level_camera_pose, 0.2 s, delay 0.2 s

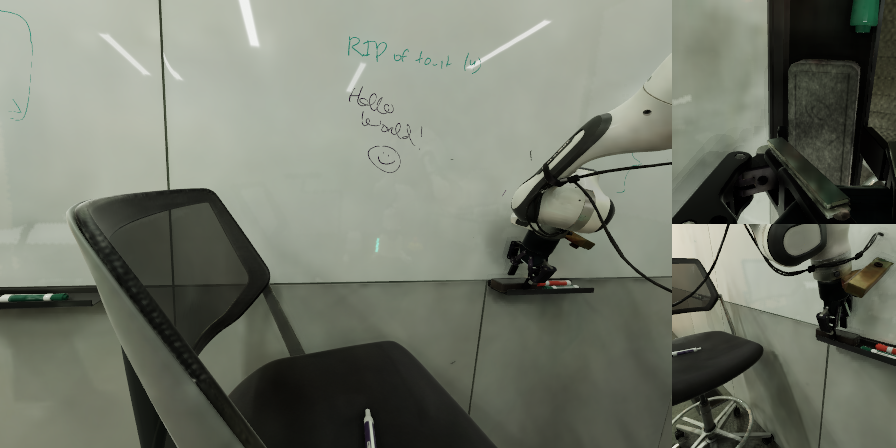R 563 260 782, -6 94 35, 16 35 -92, 59. Camera 403, 1 15 99, 100 -5 0
R641565445494594535516535408059

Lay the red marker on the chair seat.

R642561445494593535516536408058
